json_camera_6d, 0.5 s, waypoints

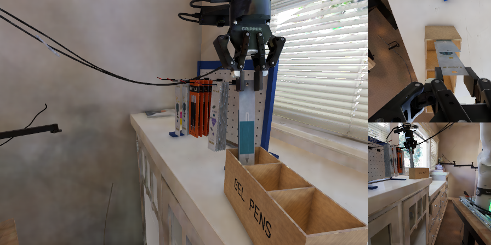R 126 -73 387, 3 100 9, 99 -4 15, 33. Camera 272, 0 -96 -27
{"arm": {"position": [0.126, -0.073, 0.387], "rotation": [-0.151, -0.088, 0.985, 0.988, -0.040, 0.148], "gripper": 0.033}}

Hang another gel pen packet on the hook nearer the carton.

{"arm": {"position": [0.126, -0.095, 0.384], "rotation": [-0.150, -0.089, 0.985, 0.988, -0.043, 0.147], "gripper": 0.019}}
